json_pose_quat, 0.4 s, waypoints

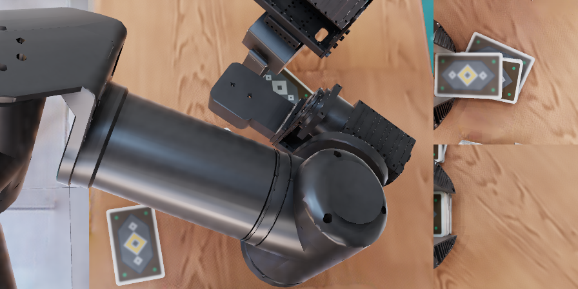R 432 -6 33, 0 0 -100, 72 -70 0, 53. L 283 -18 16, 0 1 -100, 79 -61 0, 56. Camera 150 194 696, 26 -20 -94, -6 -98 19
{"right": {"position": [0.432, -0.006, 0.033], "rotation": [0.001, -0.922, -0.388, -0.003], "gripper": 0.053}, "left": {"position": [0.283, -0.018, 0.016], "rotation": [0.003, -0.898, -0.441, -0.001], "gripper": 0.056}}

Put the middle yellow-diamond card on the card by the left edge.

{"right": {"position": [0.432, -0.005, 0.033], "rotation": [0.002, -0.922, -0.387, -0.003], "gripper": 0.047}, "left": {"position": [0.267, 0.010, 0.032], "rotation": [0.001, -0.925, -0.381, -0.002], "gripper": 0.050}}
